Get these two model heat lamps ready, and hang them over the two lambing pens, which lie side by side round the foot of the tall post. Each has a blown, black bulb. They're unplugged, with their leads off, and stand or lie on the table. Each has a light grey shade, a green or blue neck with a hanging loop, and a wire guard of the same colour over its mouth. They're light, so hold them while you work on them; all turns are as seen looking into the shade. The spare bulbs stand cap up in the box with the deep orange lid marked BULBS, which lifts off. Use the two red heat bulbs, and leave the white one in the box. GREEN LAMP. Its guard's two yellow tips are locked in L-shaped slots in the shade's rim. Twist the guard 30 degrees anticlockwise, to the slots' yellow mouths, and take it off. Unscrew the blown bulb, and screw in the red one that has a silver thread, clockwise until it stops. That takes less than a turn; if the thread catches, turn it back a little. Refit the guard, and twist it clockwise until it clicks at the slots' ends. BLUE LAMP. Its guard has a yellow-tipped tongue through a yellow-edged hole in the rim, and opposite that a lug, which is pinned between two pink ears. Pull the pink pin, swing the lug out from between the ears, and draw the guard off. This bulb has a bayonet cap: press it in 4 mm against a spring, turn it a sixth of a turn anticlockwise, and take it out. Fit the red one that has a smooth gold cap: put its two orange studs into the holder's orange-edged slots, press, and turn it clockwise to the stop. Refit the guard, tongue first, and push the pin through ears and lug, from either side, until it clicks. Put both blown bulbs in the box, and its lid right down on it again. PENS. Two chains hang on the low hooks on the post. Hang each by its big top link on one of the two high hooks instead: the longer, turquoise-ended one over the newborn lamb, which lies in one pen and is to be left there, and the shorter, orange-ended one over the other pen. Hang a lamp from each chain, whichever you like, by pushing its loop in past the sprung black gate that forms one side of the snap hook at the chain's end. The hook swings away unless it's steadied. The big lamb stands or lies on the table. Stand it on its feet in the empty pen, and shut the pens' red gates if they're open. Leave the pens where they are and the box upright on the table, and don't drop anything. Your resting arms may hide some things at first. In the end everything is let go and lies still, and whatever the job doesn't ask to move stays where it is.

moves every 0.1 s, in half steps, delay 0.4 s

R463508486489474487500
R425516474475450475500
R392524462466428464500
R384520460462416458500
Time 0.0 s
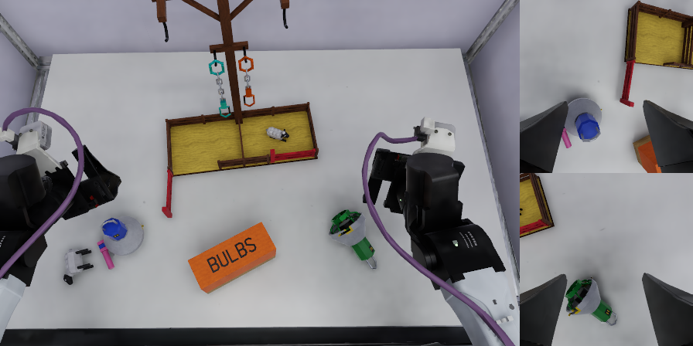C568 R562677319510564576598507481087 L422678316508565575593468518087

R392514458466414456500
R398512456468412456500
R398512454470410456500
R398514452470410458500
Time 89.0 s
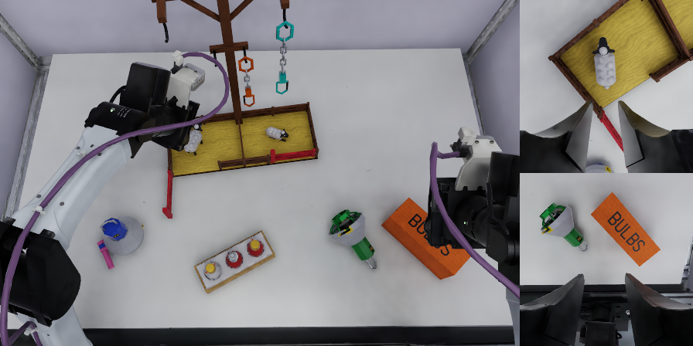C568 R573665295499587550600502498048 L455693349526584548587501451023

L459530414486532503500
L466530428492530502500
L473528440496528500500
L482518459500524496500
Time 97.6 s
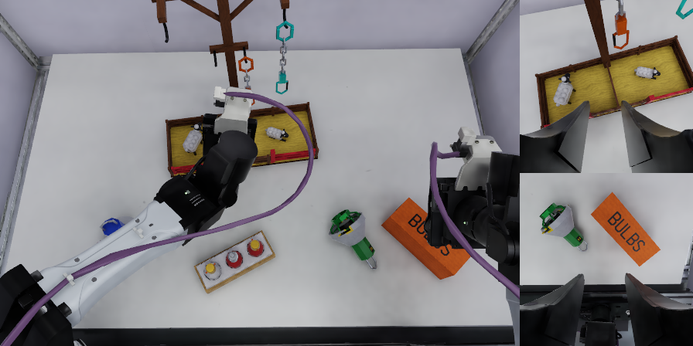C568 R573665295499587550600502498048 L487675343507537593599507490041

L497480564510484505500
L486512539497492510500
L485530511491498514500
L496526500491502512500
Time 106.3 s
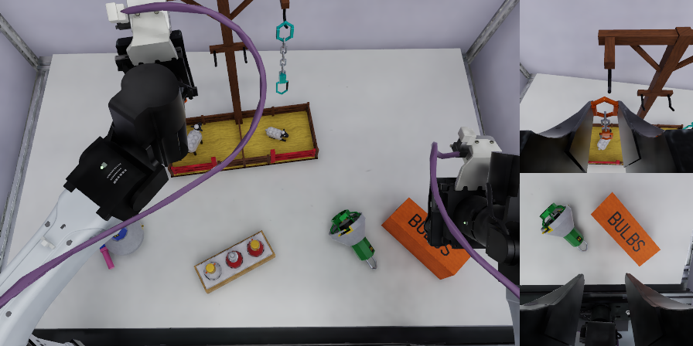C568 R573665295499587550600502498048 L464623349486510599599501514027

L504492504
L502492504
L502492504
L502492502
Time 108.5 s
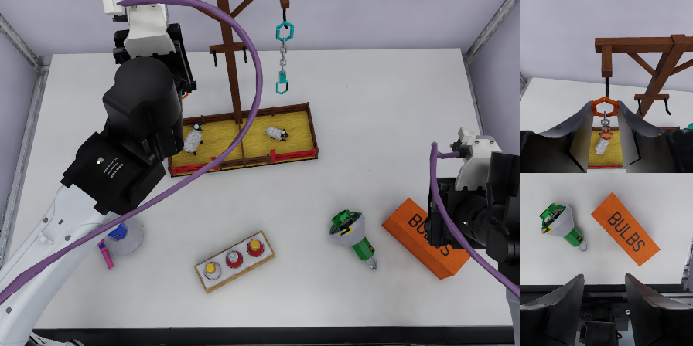C568 R573665295499587550600502498048 L465622352489509599599499511027

L501508518
L501514514
L501520510
L502522506
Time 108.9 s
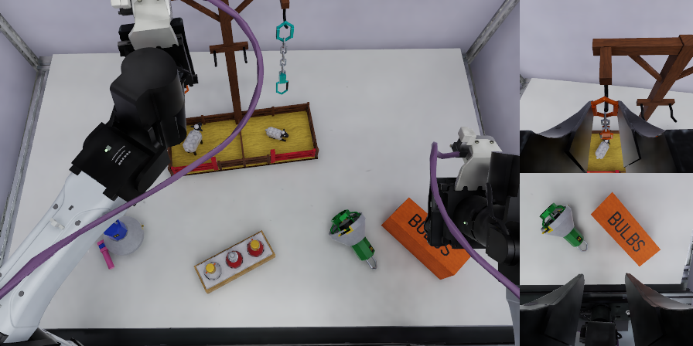C568 R573665295499587550600502498048 L465625356489510599599500511027

L502530504
L500534504
L500530502
L498522500
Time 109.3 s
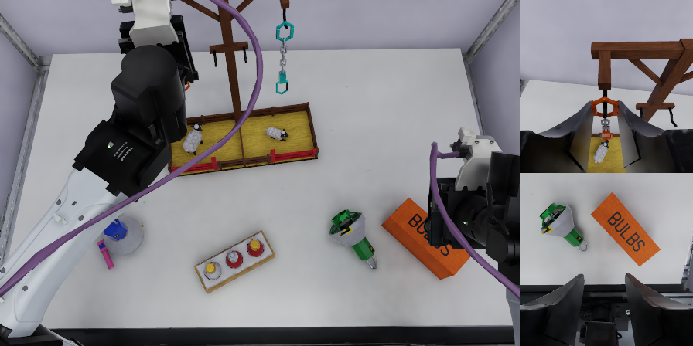C568 R573665295499587550600502498048 L465625358489508599599499511027

L498520500
L498522500
L498524500
L498520500
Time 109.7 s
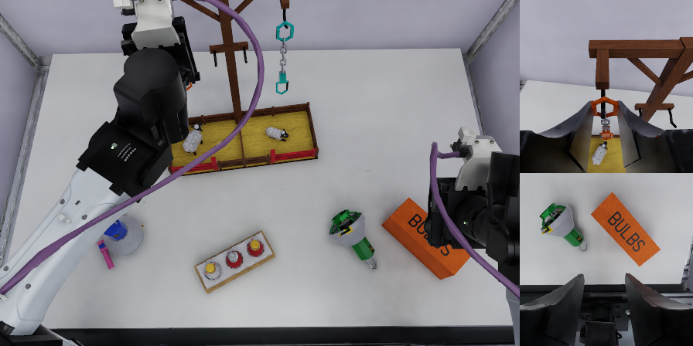C568 R573665295499587550600502498048 L465626358489508599599498511027

L498512498
hold
hold
L498496498
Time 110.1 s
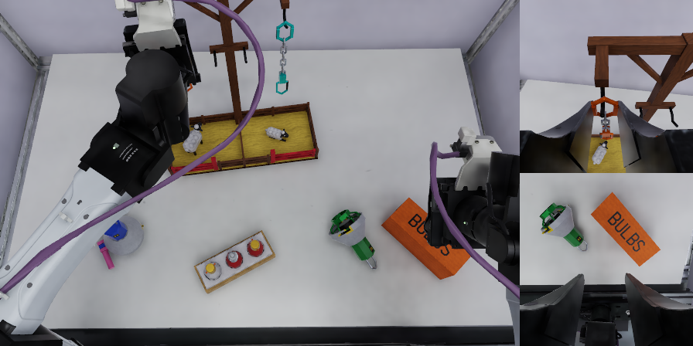C568 R573665295499587550600502498048 L465628358489509599599499511027

L498494498
L498494498
L498494498
L498494498
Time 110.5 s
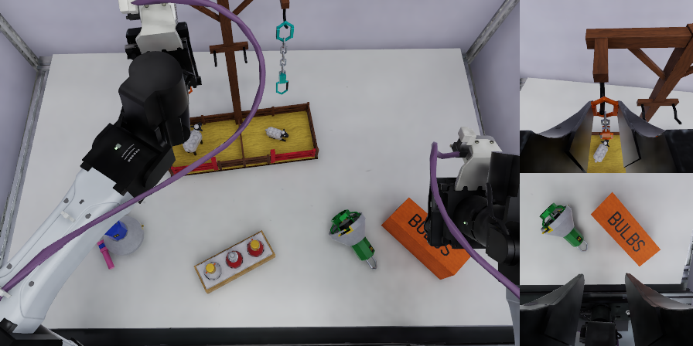C568 R573665295499587550600502498048 L465630358489510599599500511027

L498494498
L498494498
L498494498
L498494498
L498496498
L498496498
L498496498
L498496498
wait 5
L502502500500500500522
L502502500500500500522
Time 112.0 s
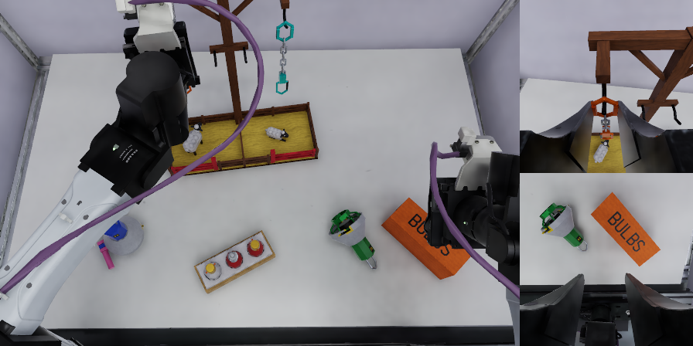C568 R573665295499587550600502498048 L465629358489509599599500511027

L500502500500500500521
hold
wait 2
L502504500
L508506462
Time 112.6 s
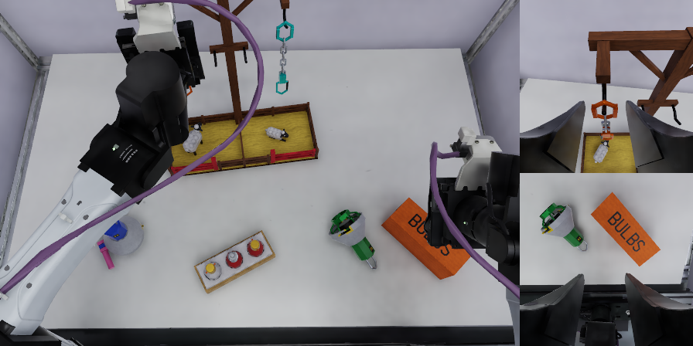C568 R573665295499587550600502498048 L465629358489509599599500511048

L516506423
L524518391496506504500
L533516378496512504500
L536548392487524509500
L539586410477534517500
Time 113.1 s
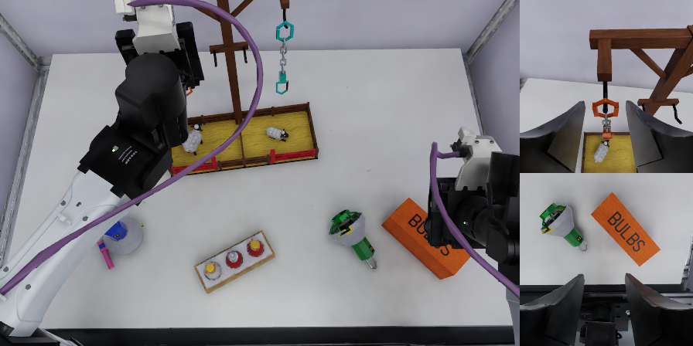C568 R573665295499587550600502498048 L464630356489510599599500511048

L550620421467544522500
L562638421460552528500
L569644416456556528496
L567640409456558528500
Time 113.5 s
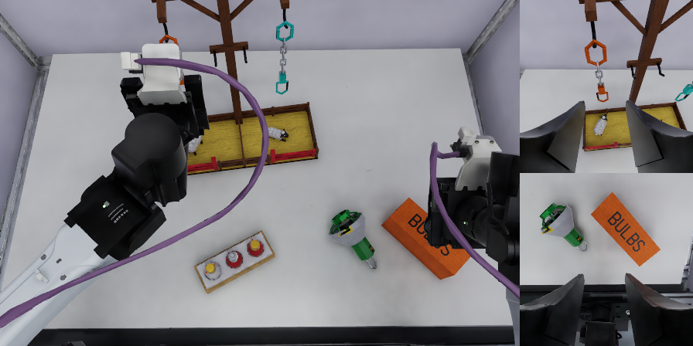C568 R573665295499587550600502498048 L468633338498512599600503501048

L563638407457558526495
L561638403455558524500
L561638401455558524500
L562638399453556521500
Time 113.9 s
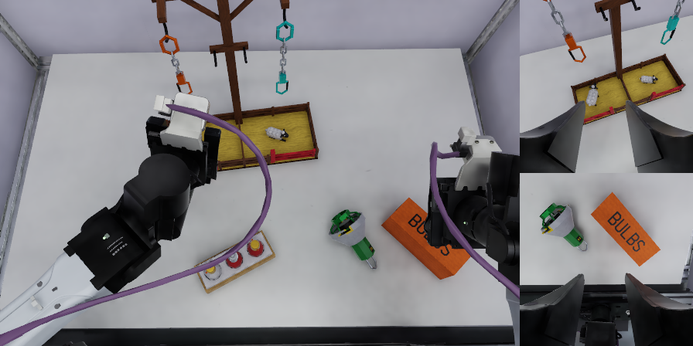C568 R573665295499587550600502498048 L475650325519529594597511477046

L560638397451556521500
L558640397451554521500
L558646397449554523500
L556656395445554523500
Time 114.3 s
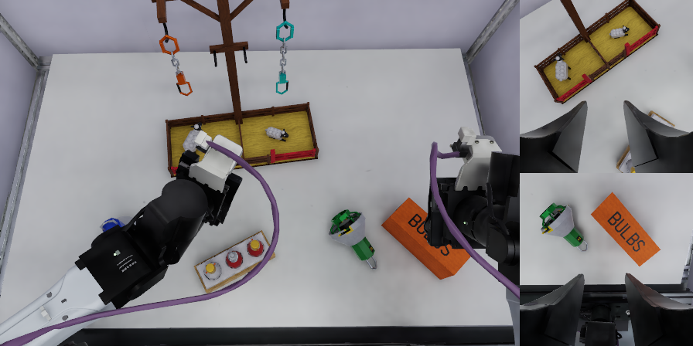C568 R573665295499587550600502498048 L482668312538549578586513450043

L538618420457538520500
L521576445471524512500
L508538468483512509500
L505524480490508505500
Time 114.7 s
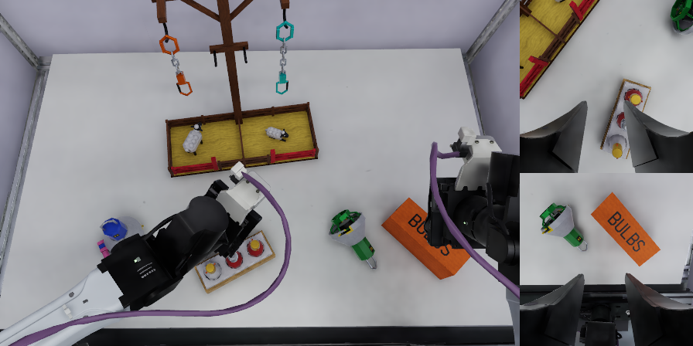C568 R573665295499587550600502498048 L489684299551565556570506429043

L503524484492506508500
L501524486494504508500
L499524488494504508500
L499520490496502508500
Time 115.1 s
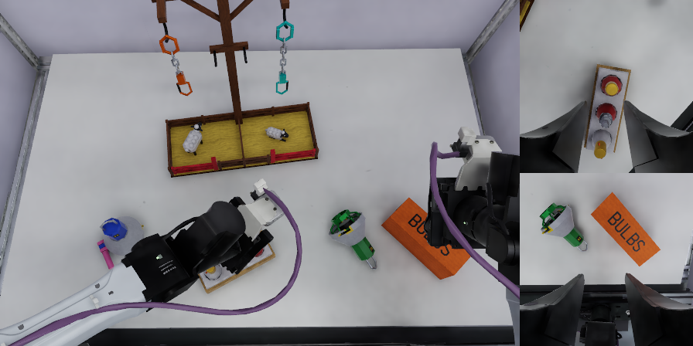C568 R573665295499587550600502498048 L492693293554573541561499421043

L498514496496502504500
L500504498
hold
hold
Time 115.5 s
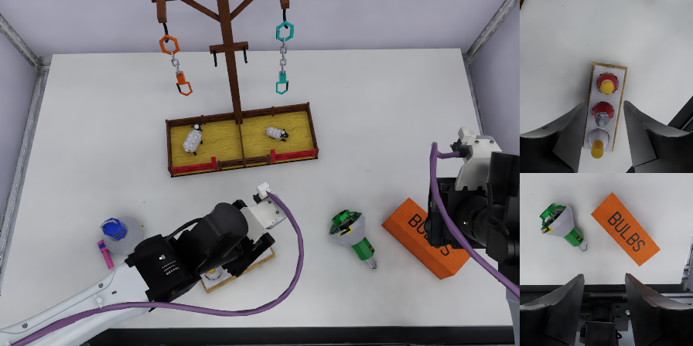C568 R573665295499587550600502498048 L493695291553575538559499420043

L500498504
L500498504
L500498502
hold
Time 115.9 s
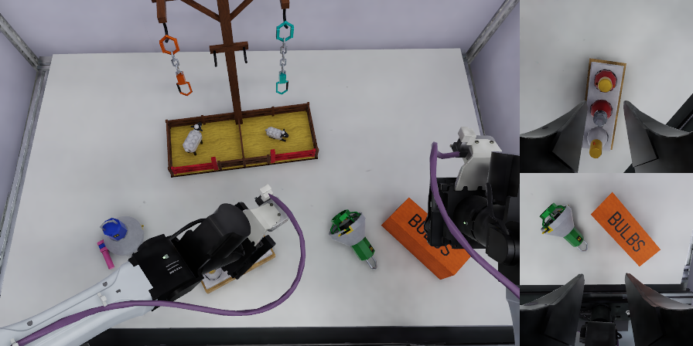C568 R573665295499587550600502498048 L492696290553577537559498419043

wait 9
L506514508
L511528513502498500500
L513538517
L509534513
L507530512
L507522514
L509522515
L507526512
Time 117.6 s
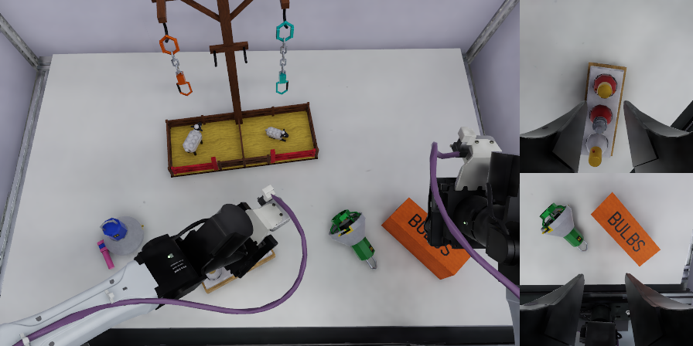C568 R573665295499587550600502498048 L494699291553577537559498419043

L503526512
L503524512
L503524512
L501520512
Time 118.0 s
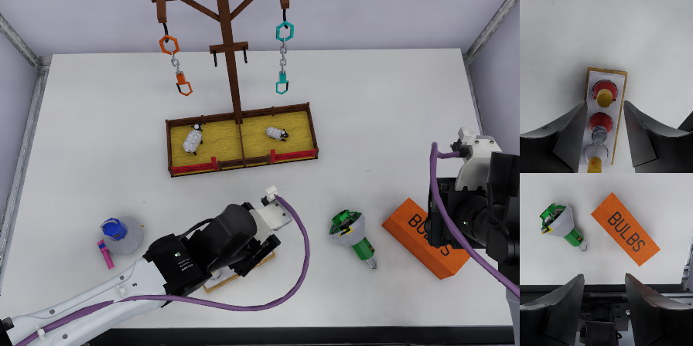C568 R573665295499587550600502498048 L495702292553576537558498419043

L499514510
L498510508
L496508508
L496510506
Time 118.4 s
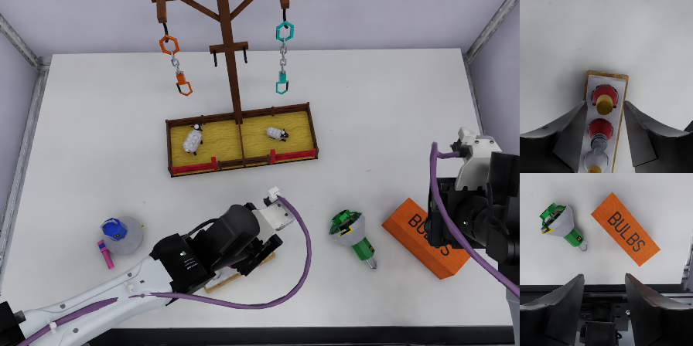C568 R573665295499587550600502498048 L496705293553576537558498419043

L496510506
L496510506
L496508506
L496502504
